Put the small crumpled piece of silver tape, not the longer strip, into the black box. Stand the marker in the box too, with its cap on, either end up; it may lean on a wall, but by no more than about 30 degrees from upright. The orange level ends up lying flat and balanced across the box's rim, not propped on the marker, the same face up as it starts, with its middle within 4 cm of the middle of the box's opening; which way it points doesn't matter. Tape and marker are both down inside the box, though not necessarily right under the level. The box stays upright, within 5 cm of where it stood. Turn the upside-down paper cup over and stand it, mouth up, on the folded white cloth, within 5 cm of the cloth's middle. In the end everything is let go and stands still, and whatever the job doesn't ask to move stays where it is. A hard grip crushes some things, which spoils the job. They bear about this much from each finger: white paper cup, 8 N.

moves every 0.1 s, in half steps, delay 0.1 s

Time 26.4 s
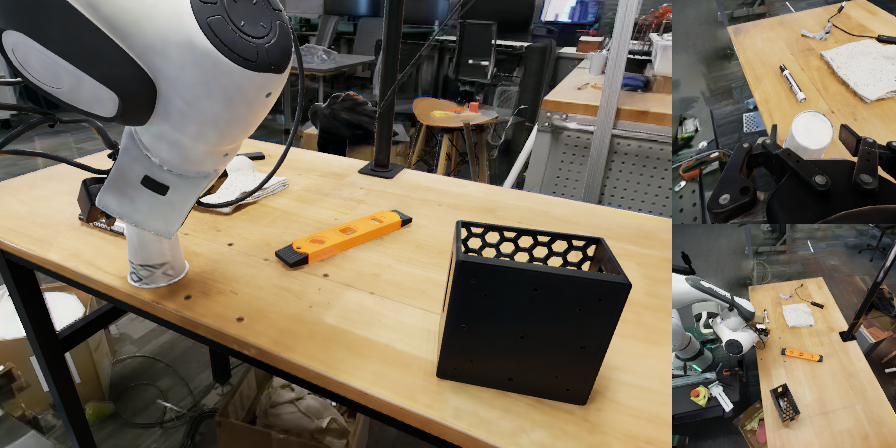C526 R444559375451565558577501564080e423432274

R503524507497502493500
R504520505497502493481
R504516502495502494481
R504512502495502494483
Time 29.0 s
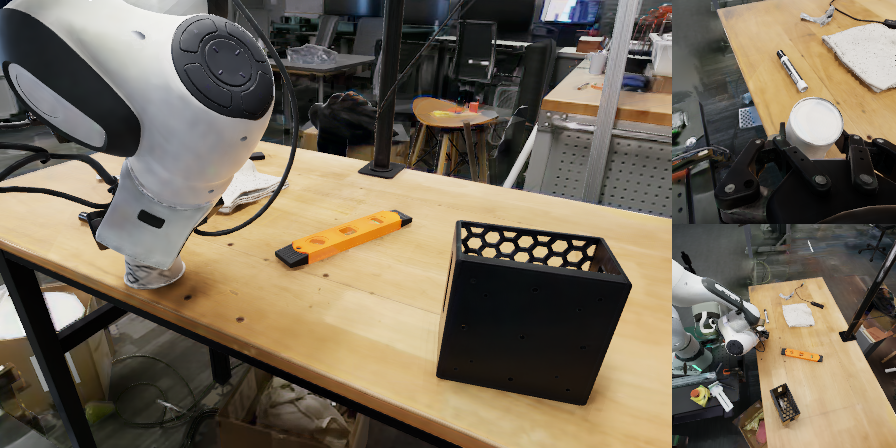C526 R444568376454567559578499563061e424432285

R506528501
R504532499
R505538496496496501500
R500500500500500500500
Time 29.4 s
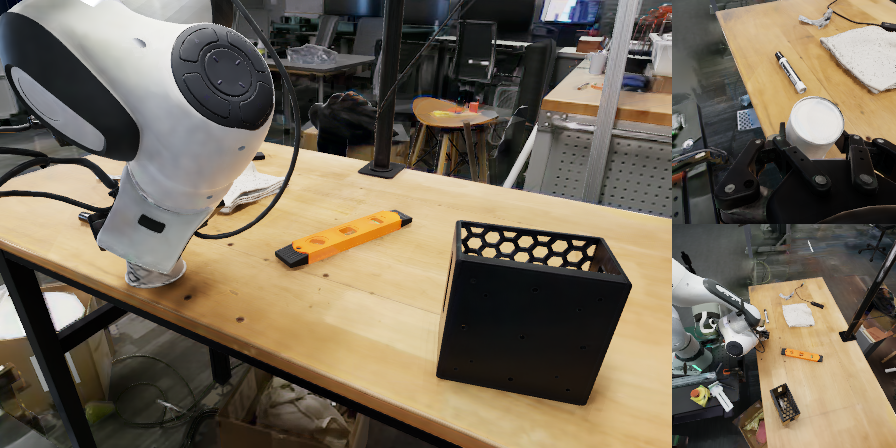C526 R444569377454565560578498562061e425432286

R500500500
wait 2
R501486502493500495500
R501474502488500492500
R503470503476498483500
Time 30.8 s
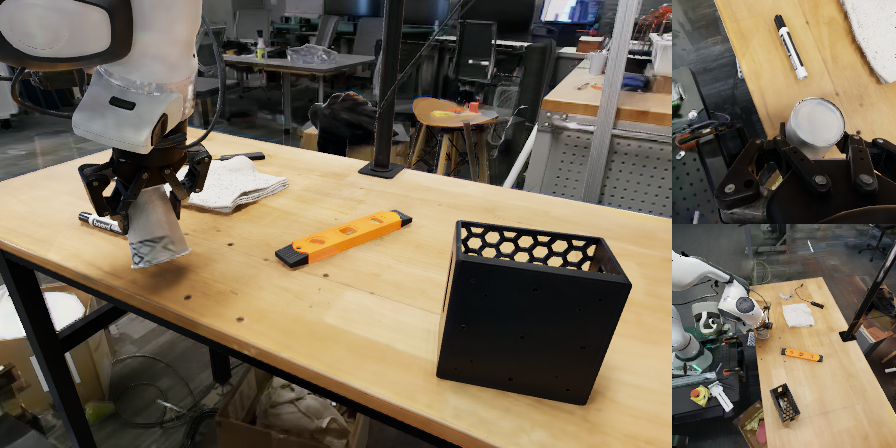C526 R444565379477593528575499566061e417431281

R524508501457506465500
R523514500454506468500
R526516500452506466500
R528516500451506465500
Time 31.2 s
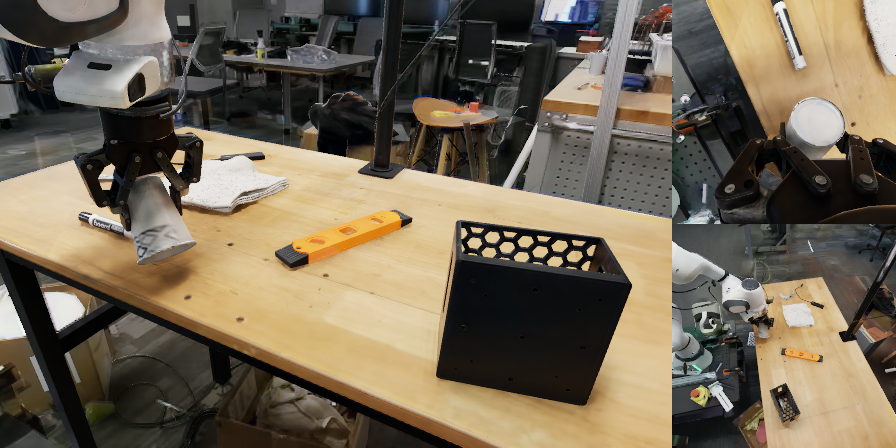C526 R444566381495599510575497566061e415432286

R531514503451506465500
R534514504451506465500
R537514504451506462500
R538512505450506461500
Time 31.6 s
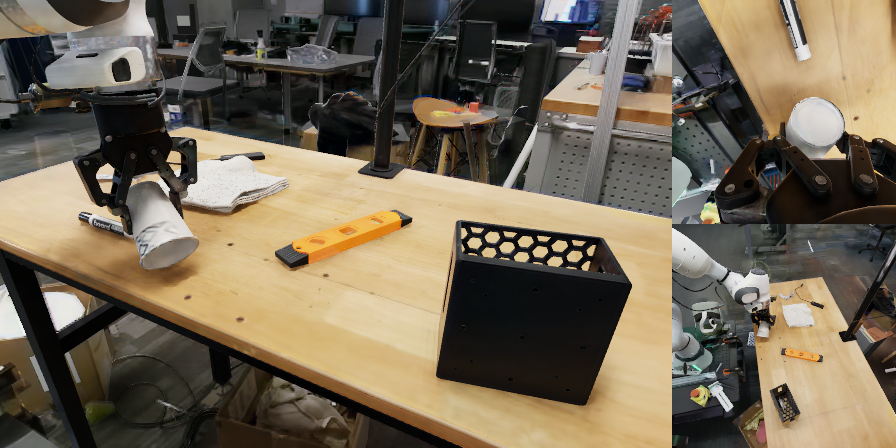C526 R445568381511599488575499566061e416433296

R538512508452506459500
R534512511452506459500
R536510512453506458500
R537508514453506458500
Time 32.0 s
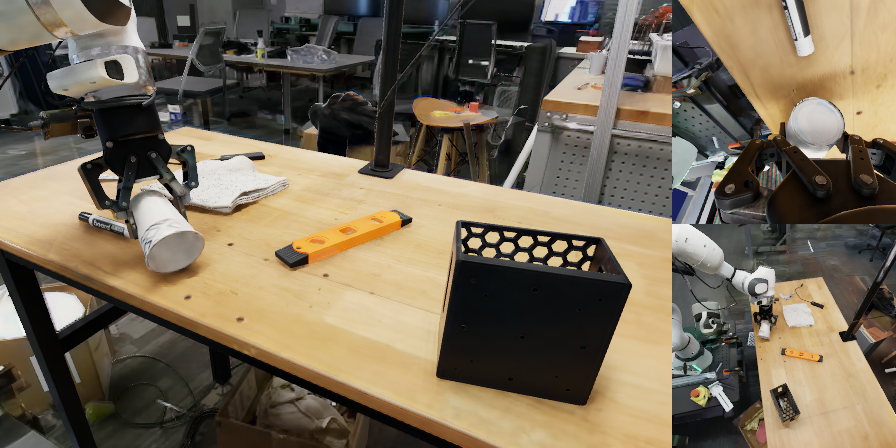C526 R446571381527590467575501566061e418437309

R538508515454504455500
R538508515459504459500
R538508515463504460500
R537500514473504470500
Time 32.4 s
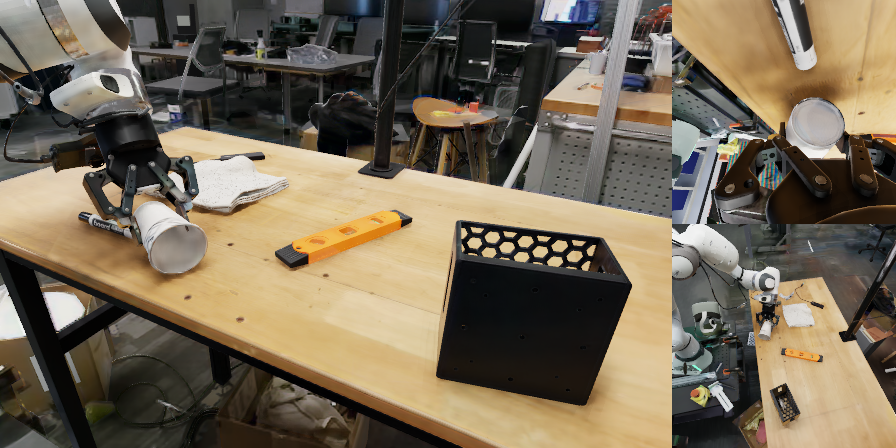C526 R447573382541576450575502566061e419444324

R537498511482504478500
R538496508490504485500
R538494505494504487500
R537494504497502487500
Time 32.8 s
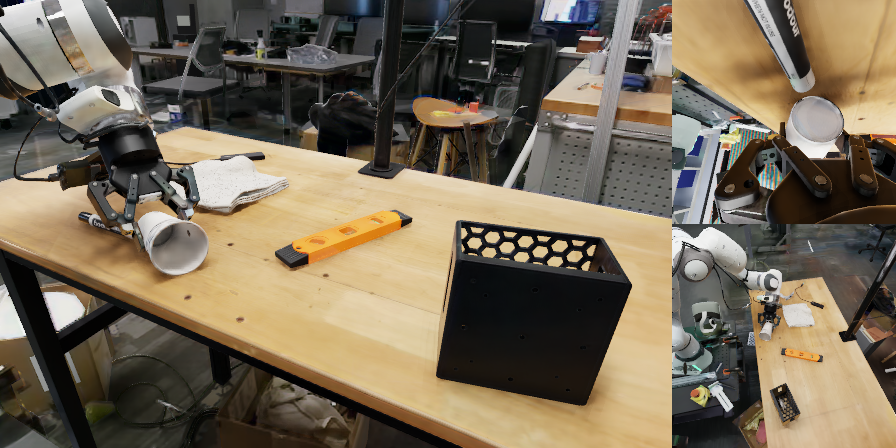C526 R447576383545569443576504565061e418449332

R534494504497502487500e489508512
R534494504498502488500e488508510
R531494503498502488500
R528494503498502491500
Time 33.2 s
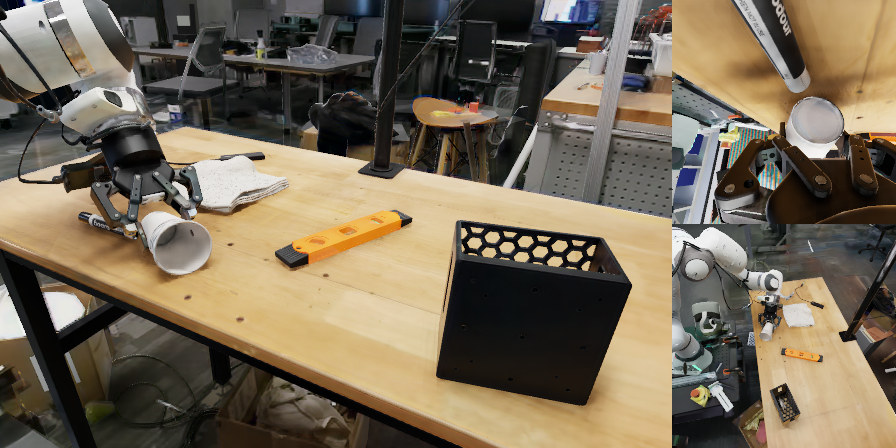C526 R448576383547568443576503565061e418450332

R525494503499502493500
R525494503499502493500
R518494501
R510494500
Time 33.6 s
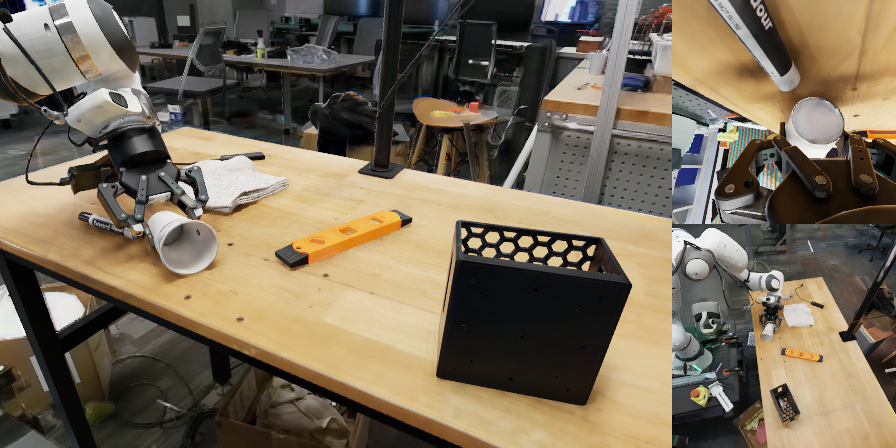C526 R451576383547567442577501564061e417450333

R503494500
R499494498
R499494498
R500494497
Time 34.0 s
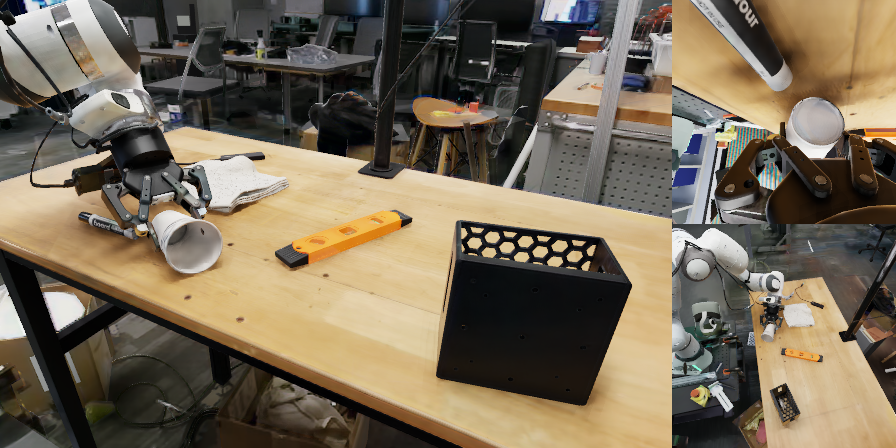C526 R451576384548566443576500564061e417450334

R500494497
R500496497
hold
hold
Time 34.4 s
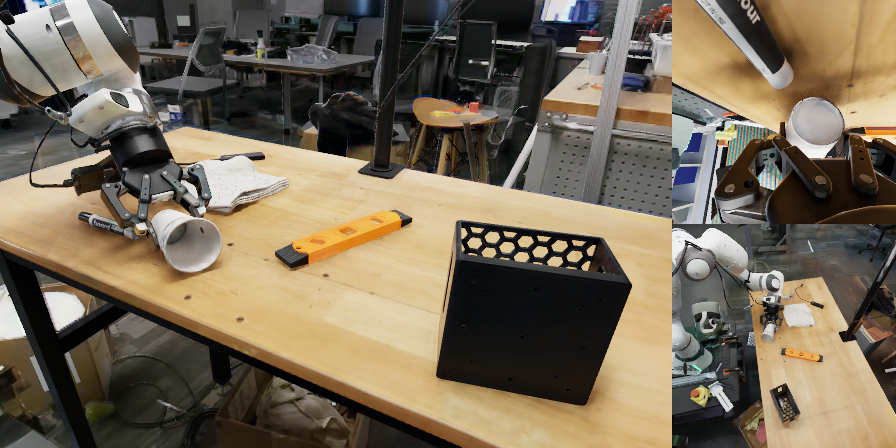C526 R451575384549565442577500564061e417450334

hold
R500498500501500502512
R500498500501500502512
R500498500501500502511
hold
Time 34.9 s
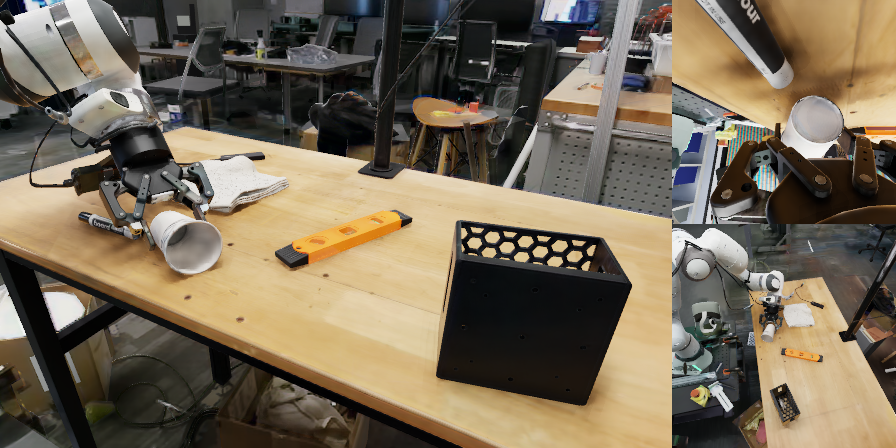C526 R451575384549565442577500564072e417450334

hold
hold
hold
hold
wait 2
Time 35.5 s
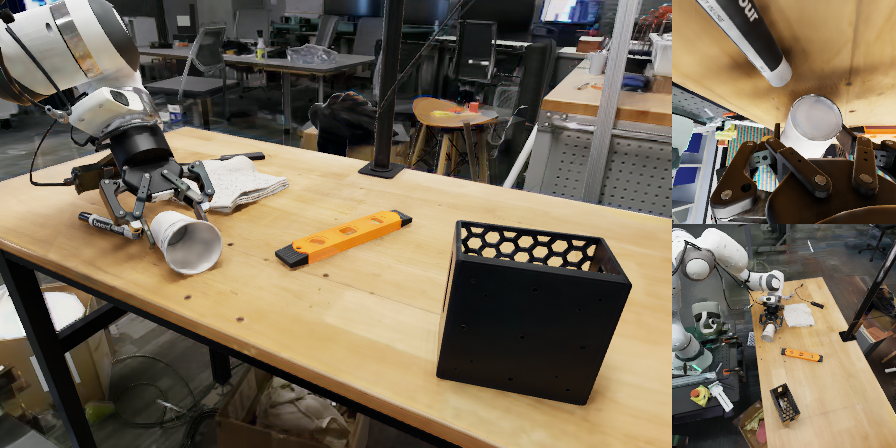C526 R452575384549566442577499564073e417450333

R497502497506500508500
R496500498514500514500
R496498498527500524500
R493494495536500532500
R491490489541500539500
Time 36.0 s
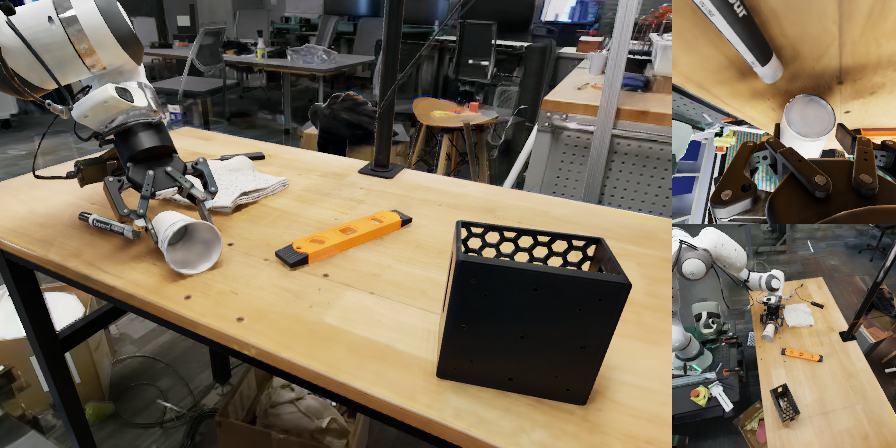C526 R452575385545572447577499564073e418448330

R489486486543498540500
R486486483545498540500
R485488484545498540500
R485488484547498539500
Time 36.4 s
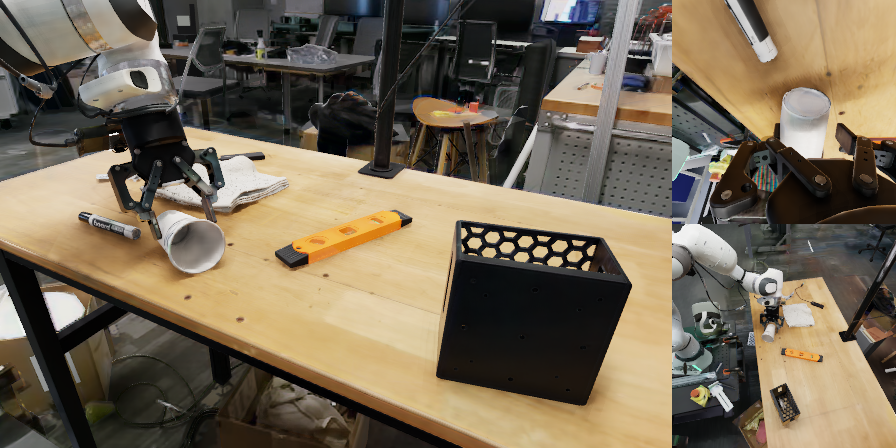C526 R453573386530588464577499564073e420440317

R486490486546498538500
R489490486546498538500
R488490489546498538500
R492488491546500538500
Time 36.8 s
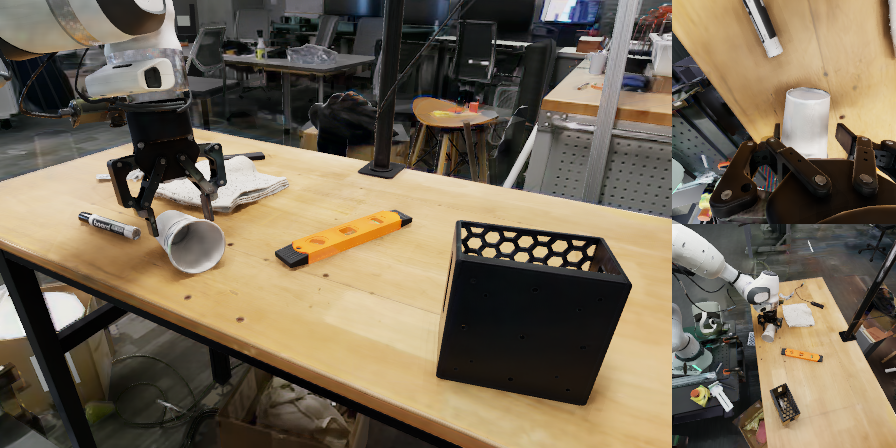C526 R452572385512598485577500564073e420435304

R494488492547500536500
R495488494546500535500
R497488493546500532500
R498488494546500532500
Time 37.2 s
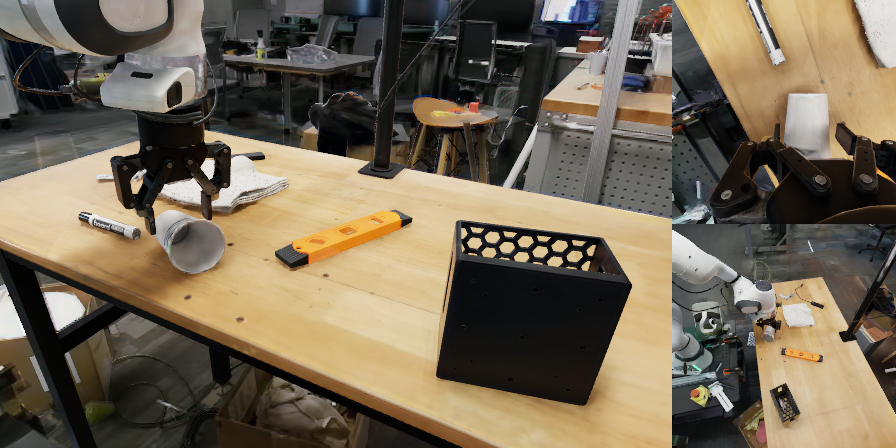C526 R451570385492599508577502564073e419433296

R496488495546500532500
R496488498546500532500
R497488500545500530500
R494490499537498527500
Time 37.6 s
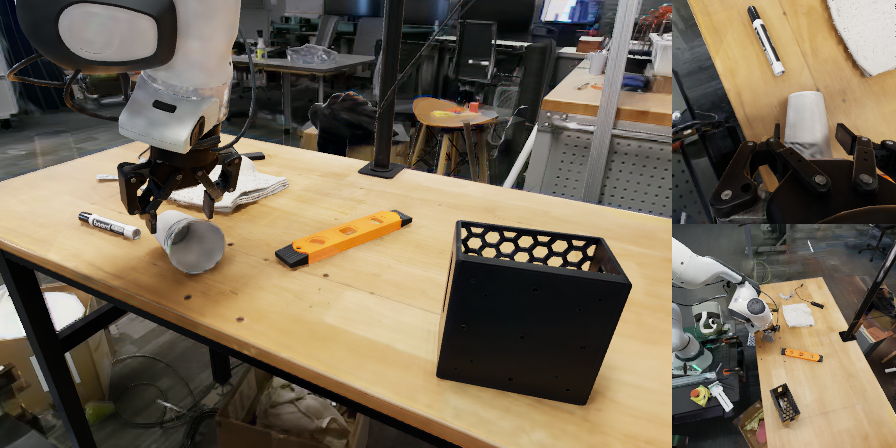C526 R451568385475592530577500563073e419432292

R490490500530498525500
R490492503519498518487
R488494504512498511487
R488498504505500506489
